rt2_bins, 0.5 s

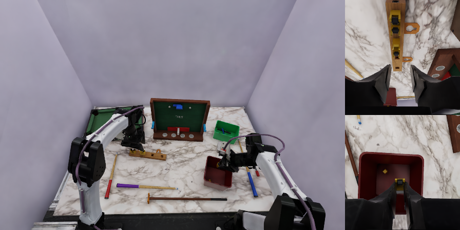R 244 -247 123, 26 71 -65, 96 -25 10, 16. L 377 150 91, 2 -2 -100, 99 -12 2, 37. Camera -96 -5 840, 68 -2 -73, -2 -100 1

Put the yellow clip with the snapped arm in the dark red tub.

0 122 129 121 129 135 128 255 128 128 128 128 130 128 151
